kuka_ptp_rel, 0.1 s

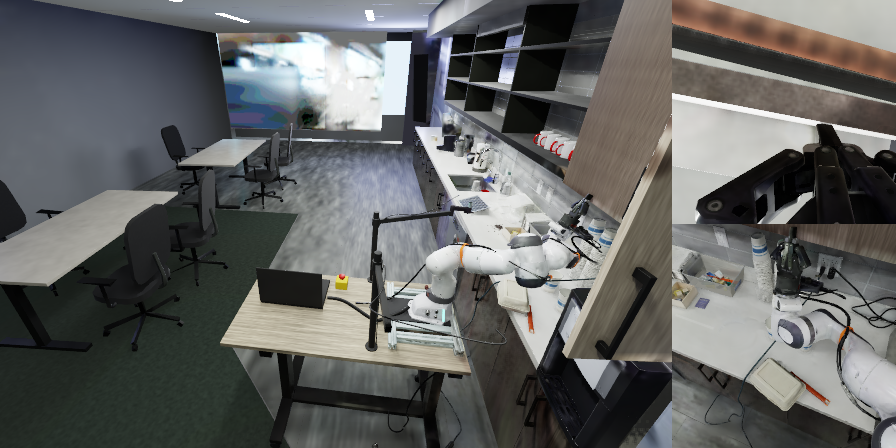R joints -47 65 81 -115 127 85 108, 634 234 632, 36 5 93, 18 98 -13, 0. Camera -340 -1300 1191, -13 88 -46, 99 15 0

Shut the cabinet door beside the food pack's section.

PTP_REL {A1 0.39, A2 0.13, A3 -0.24, A4 0.78, A5 -0.25, A6 0.15, A7 0.48}
